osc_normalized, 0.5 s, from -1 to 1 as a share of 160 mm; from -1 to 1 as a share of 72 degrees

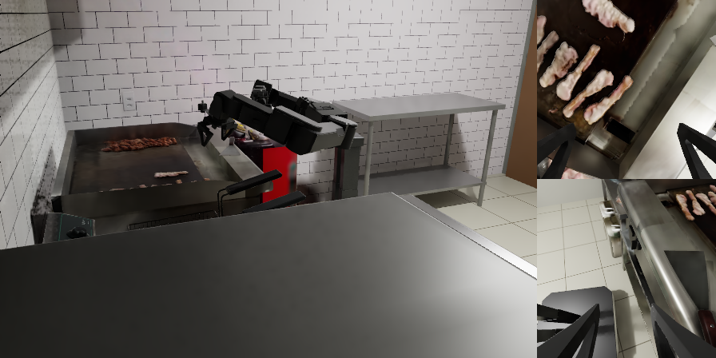R 384 -60 509, 11 79 -60, 99 -13 0, 49. L 612 268 537, 24 -28 -93, -75 -66 0, 99. Base. Camera 716 1947 995, -17 -92 -34, -98 18 0

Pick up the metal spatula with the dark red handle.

[0.000, 0.000, 0.000, 0.000, 0.000, 0.000, -0.01, 0.000, 0.000, 0.000, 0.000, 0.000, 0.000, -0.98, 0.157, -0.019, -0.005]
